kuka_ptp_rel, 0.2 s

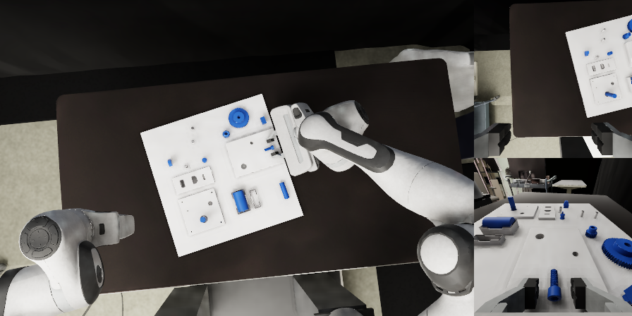R joints -40 56 45 -113 21 140 -80, 550 -98 34, -16 77 -62, 98 21 1, 32. L joints 5 -25 9 -151 6 128 57, 380 350 292, 2 1 -100, -3 -100 -2, 78. Camera 402 23 1285, 10 -1 -99, -10 -99 0

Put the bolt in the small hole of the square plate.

R: PTP_REL {A1 0.11, A2 0.22, A3 -0.02, A4 0.17, A5 0.03, A6 0.17, A7 -0.05}
R: GRIP(0.0)
